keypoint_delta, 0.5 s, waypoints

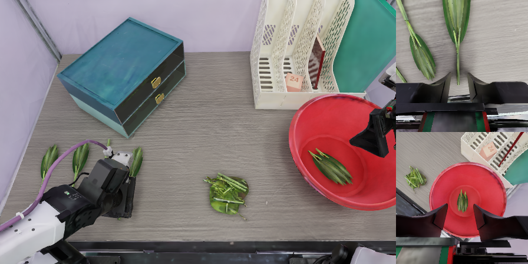R 368 489 284, -47 68 57, 77 1 63, 71. L -219 690 173, 6 90 42, 99 0 -13, 40. Camera 707, -1 86 50, 100 2 0

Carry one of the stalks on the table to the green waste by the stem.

R500500500496500497503501503 L498501496475502500522501494
